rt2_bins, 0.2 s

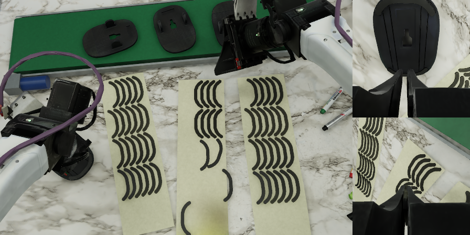R 426 -2 99, 17 72 -67, 48 -66 -58, 0. L 243 301 56, 27 39 -88, 80 -60 -2, 9. Camera 4 0 852, 38 10 -92, 4 -99 -9

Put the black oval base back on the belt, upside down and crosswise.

0 128 128 128 128 128 128 255 128 128 127 128 128 128 229
